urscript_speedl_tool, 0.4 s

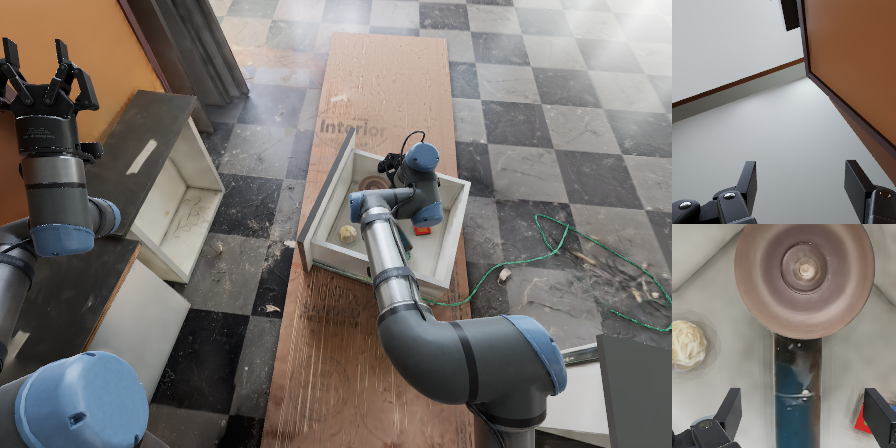R 180 915 594, -9 98 19, 89 0 46, 81. L -459 311 492, -9 -55 83, -96 -16 -21, 61. Camera 1091, 0 87 50, 100 0 0

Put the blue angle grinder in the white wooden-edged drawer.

speedl(in_tool([-0.042, -0.005, -0.206, 0.00, 0.00, 0.00]), a=5) # right
rq_move(20) # right
speedl(in_tool([0.000, 0.000, 0.000, 0.00, 0.00, 0.00]), a=5) # left
rq_move(80) # left
